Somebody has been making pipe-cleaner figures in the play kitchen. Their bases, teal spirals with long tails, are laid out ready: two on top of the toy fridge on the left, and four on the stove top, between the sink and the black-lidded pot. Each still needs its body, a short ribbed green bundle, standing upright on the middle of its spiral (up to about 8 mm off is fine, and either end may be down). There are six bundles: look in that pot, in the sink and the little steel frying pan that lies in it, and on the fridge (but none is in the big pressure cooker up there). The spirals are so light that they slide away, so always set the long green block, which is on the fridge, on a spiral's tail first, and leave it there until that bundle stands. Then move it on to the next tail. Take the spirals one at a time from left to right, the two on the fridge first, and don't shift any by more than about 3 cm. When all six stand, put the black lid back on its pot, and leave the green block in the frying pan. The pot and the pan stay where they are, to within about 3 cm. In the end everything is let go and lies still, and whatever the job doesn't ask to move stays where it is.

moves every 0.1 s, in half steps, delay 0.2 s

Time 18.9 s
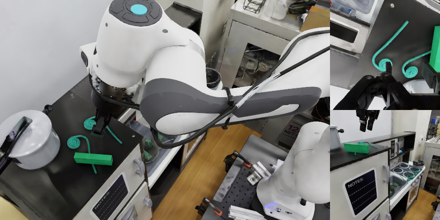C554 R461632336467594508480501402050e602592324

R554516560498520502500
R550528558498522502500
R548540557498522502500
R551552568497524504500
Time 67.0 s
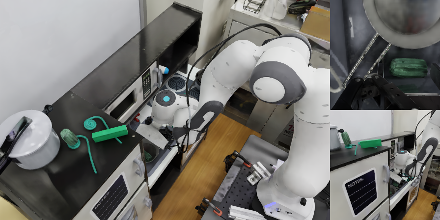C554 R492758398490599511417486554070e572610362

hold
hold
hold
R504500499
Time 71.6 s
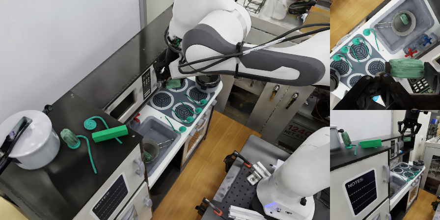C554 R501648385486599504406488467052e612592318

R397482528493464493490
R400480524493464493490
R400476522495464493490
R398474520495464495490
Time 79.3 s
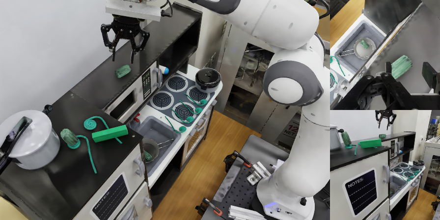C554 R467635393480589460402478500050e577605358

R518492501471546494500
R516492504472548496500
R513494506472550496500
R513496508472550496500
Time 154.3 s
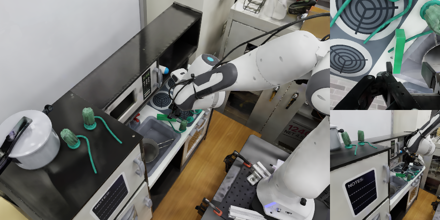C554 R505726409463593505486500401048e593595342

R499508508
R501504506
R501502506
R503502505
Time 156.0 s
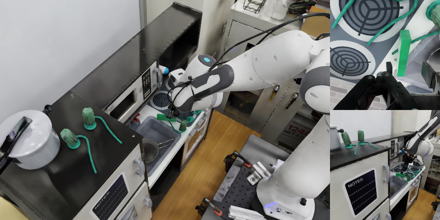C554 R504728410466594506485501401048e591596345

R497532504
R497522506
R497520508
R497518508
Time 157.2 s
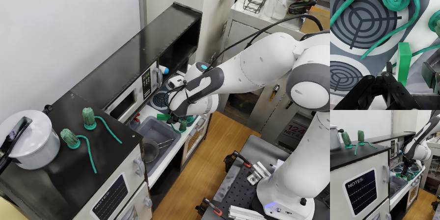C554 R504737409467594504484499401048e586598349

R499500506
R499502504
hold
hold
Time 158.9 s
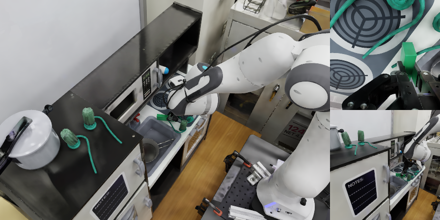C554 R504737410465593505485500401015e586598349

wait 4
R500480500
R500462500
R524440518498506500490
R548422533496512499490
R558448547496514499490
R556478546496512499490
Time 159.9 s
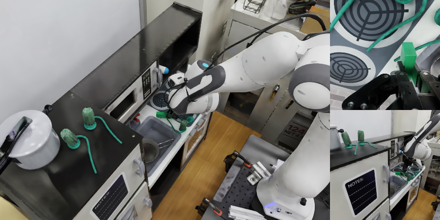C554 R504731413464593507485501401015e588597347

R546510535496508497490
R531526521494504497490
R519534509
R510538501
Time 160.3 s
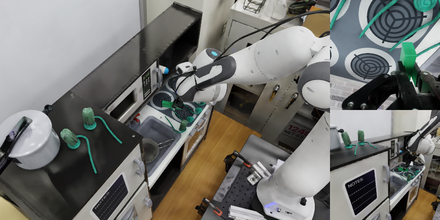C554 R511727421464593509479501402015e592596346

R502536498
R498530500
R495528503
R495526505
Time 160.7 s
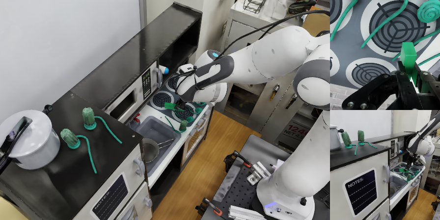C554 R513731420465594507479500402015e591597348

R493528507
R493526507
R493522507
R493516507
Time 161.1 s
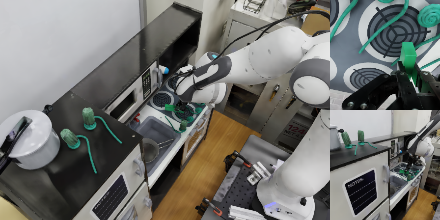C554 R513734420465594506479499402015e590597350

R493512507
R495508507
R495508507
R495508505
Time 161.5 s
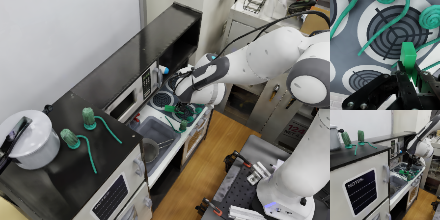C554 R513735420465594506479499402015e589598351

R495508505
R497508504
R498504502
hold
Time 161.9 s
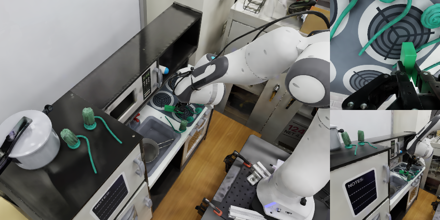C554 R513736421465593507479499402015e588598351

hold
hold
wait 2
R500498498500500500516
R500498498500500500516
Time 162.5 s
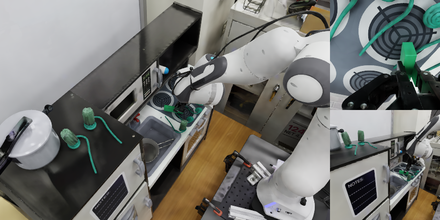C554 R512736421465593507479499402015e588599352

R500498498500500500516
R500498498500500500509
hold
hold
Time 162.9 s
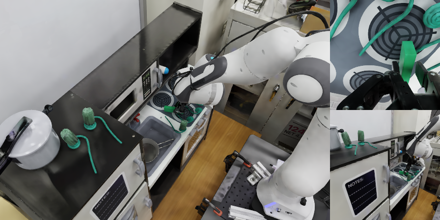C554 R512736421465593507479499402031e588598351

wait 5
R502488498
R502478498
R502462498
R505450497
R526426514497514495525
R550406531495526495525
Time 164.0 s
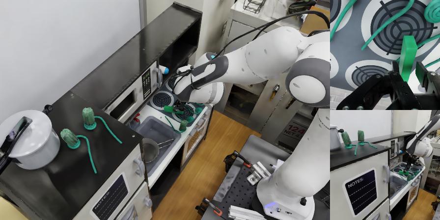C554 R511732422464593509479501402031e590597350

R576402551493540493523
R593404560491546493514
R597428558491546493505
R595452556491542493500
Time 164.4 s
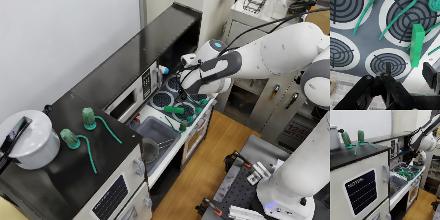C554 R518718431467593514465501406057e597595345

R587470555491540493500
R583484554491538493500
R581488558493536493500
R582490560493536493500
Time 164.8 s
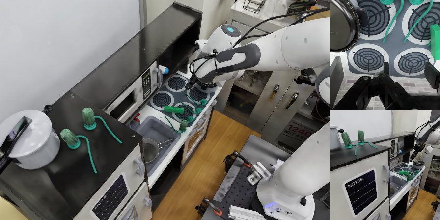C554 R530711440471594518446500416056e603593341

R582492562493534493500
R580494562491532493500
R575496557491528493500
R560500549493524493500
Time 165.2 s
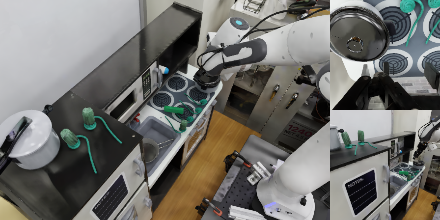C554 R541708449475595522433500425056e604593342

R548514543493520493500
R539524536493516493500
R534530531493514493500
R532530531493512493500
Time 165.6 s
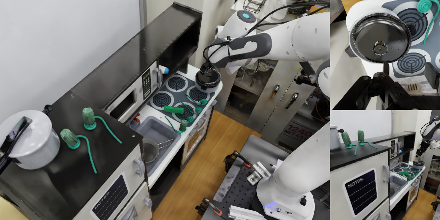C554 R548707455478595523426499432056e605593344

R528528528495512493500
R527524526495510493500
R525522526495510493500
R525520526497510493500
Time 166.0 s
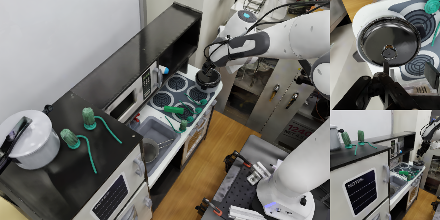C554 R551709458480595522424499435056e604594346

R525520526497510493500
R521520521497508493500
R518518517497506493500
R514516514497506493500
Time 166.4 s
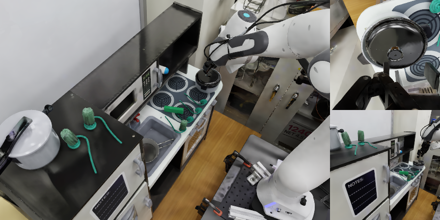C554 R553711459481596522422499438056e603594347

R514514514497504493500
R514512512499504496500
R514512512499504496500
R513510510499504496500
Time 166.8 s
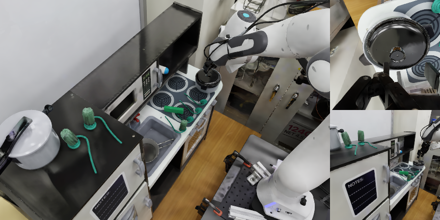C554 R553711460481596522422499438056e603594348

R507508507
R501504504
hold
hold
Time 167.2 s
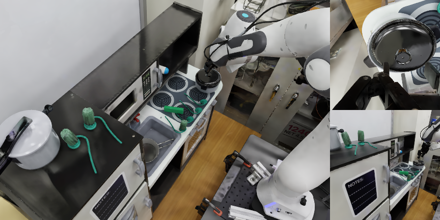C554 R555713461484596522420500439056e602595350

R501498496
R501498496
R501498496
R501498496
R501498496
R501498496
R501498496
R501498496
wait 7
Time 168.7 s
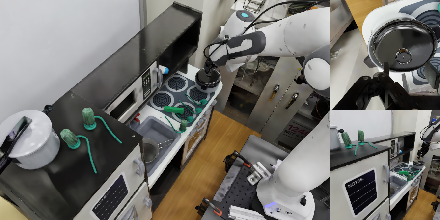C554 R555712461484596522420500439056e602595350

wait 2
R498512500
R498520502
R495530503
R493534509
R492532513
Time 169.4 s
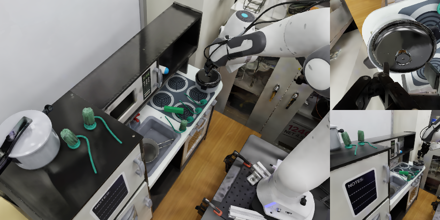C554 R555713461484596521420500439056e602595350

R490532515
R488530516
R488528516
R486528516
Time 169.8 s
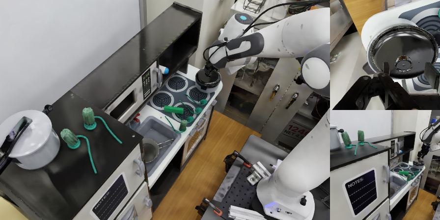C554 R555717460485597520420500440056e601595351

R486528516
R486528516
R488522516
R488518516
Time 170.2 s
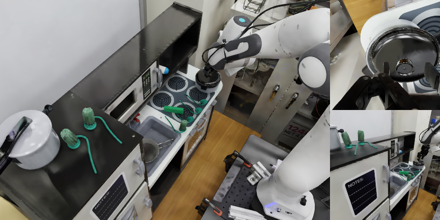C554 R555719461485597520420500440056e600596353

R490514515
R490510515
R490510515
R488510514
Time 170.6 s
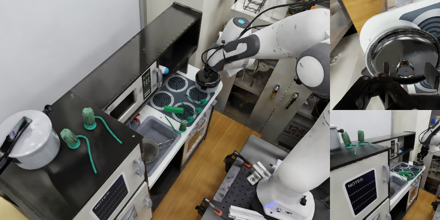C554 R555720461485597520420500440056e599596354

R490510513
R493508509
R497504508
R497500506
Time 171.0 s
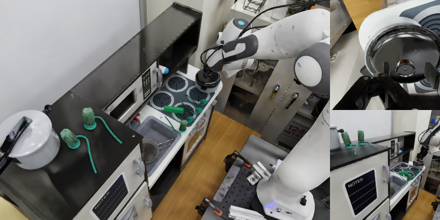C554 R554721462484596522420500439056e599597355

R499496506
R499496504
hold
hold
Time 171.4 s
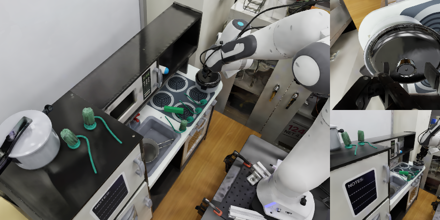C554 R553721463483596522420500439056e598597355

hold
hold
R502500498498500500460
R500500498498500500460
R500500498498500500460
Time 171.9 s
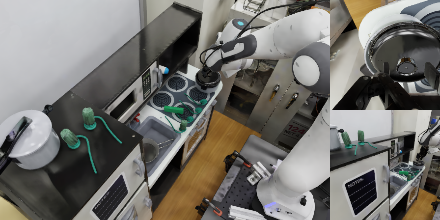C554 R553721463483596522420500439053e598597355

R500500498498500500460
R502500498498500500465
R502500498498500500470
R500500498498500500470
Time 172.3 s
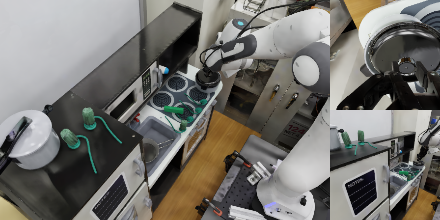C554 R553721463483596522420500439030e598597355

R500500498500500500470
hold
hold
hold
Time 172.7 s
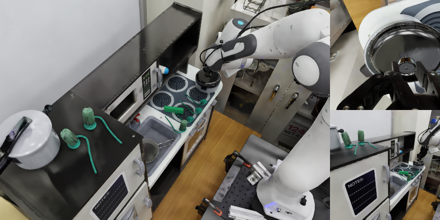C554 R553721463484596522420500439030e599597355

hold
R500488500
R500476500
R500458500
R500442498
R503402490
R504366484
R505340477
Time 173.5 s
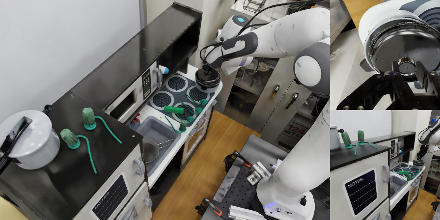C554 R552716463483596521421499438030e600596352

R506330471
R507330465
R505336462
R503342462
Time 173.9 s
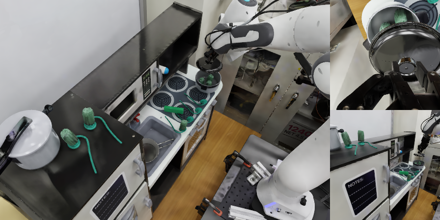C554 R552693461482596521422499438030e606593343

R499344464
R495346467501506496490
R492346471501506496490
R479348479501506496490
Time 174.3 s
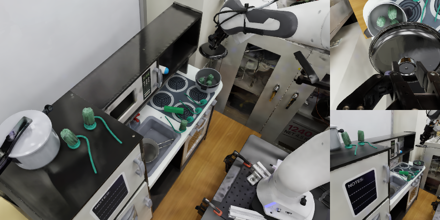C554 R551669456481596521422499437030e612592334

R470352486501506496490
R445366502501506496490
R423378515501506494490
R410420534499508494490
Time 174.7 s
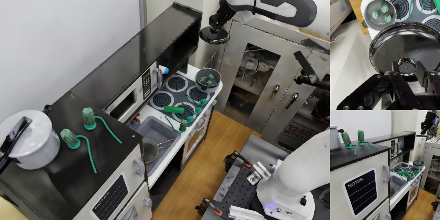C554 R547646452480596521423498437030e612591331

R406458549499508494490
R407486560499508494490
R434500553499508494490
R434504551499508494490
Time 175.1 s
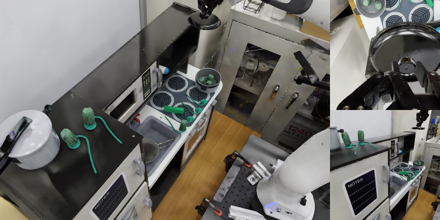C554 R533635454480596521423498436030e607592338

R430502549501508494490
R427500546501508496490
R434500541503508496490
R446510537503510496490
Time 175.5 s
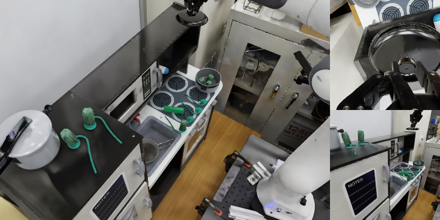C554 R523636460481596520423498436030e600594346

R457514532501510496490
R466516527503508494490
R472514524503508494490
R477510521503508496490
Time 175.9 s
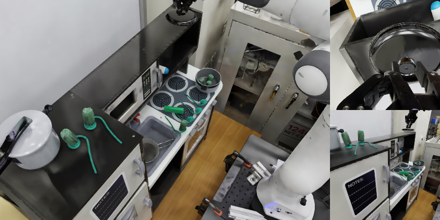C554 R515639464481596520423498437030e595597352

R481508520503508496490
R483506518505508497490
R484506516505508497490
R482506516505508497490
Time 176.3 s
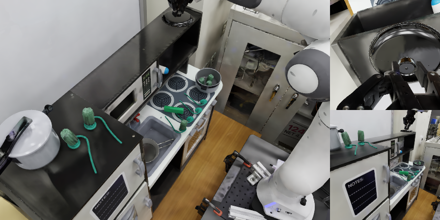C554 R512641465482596519423498436030e592598355

R484506516505508497490
R488502516505508497490
R492500515505508497490
R494500513505508497490
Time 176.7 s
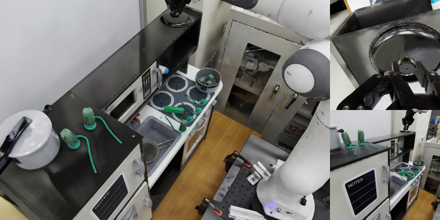C554 R510642466482596519423498436030e591599356

R496500512505508497490
R497500510505508497490
R497500510504506499490
R497500508
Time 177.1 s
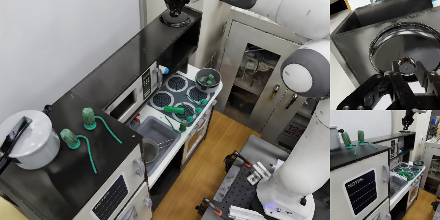C554 R510642467483596520422499438030e591599356

R499498506
R501498506
R501498504
hold
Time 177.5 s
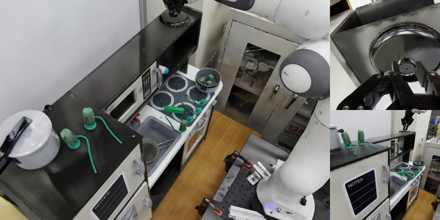C554 R510642467484596521421500439030e590600357

hold
hold
hold
hold
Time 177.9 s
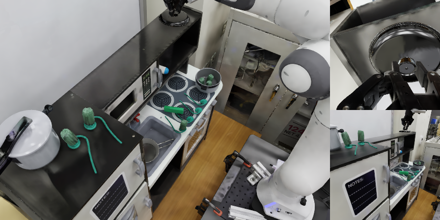C554 R510642468483596522421500439030e590600357

R500502498500500500520
R500502498498500500520
R500502498498500500520
R500502498498500500514
R500502498498500500505
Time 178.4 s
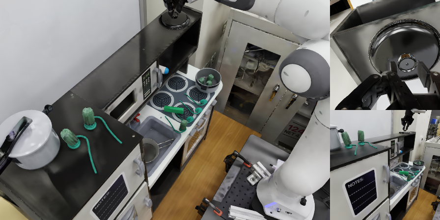C554 R510642468483596522421500439045e590600357

hold
hold
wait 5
R503476496
R503454494
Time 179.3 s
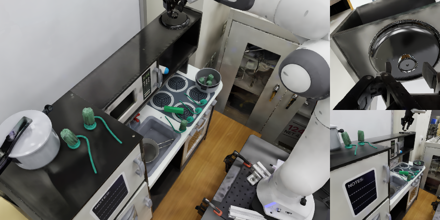C554 R510642468484596521421500439050e590600357

R529466484498510500500
R554486475496518501500
R573508468494524499500
R588524460494526499500
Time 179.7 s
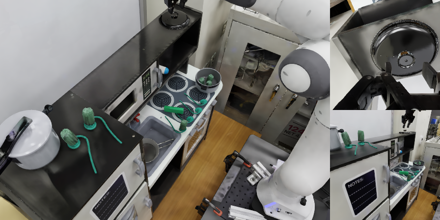C554 R512638467484597521419499442050e591599356

R598532449494528499500
R603534446494530499500
R602542448496530499500
R602548452498530500500
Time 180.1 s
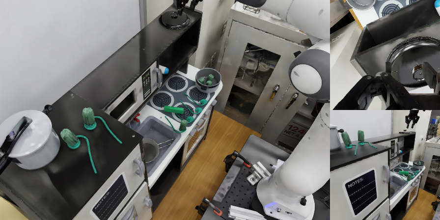C554 R524640463488598518411497454050e596596351

R597554455498530500500
R590566462498530500500
R581576467498530500500
R575582472500530500500
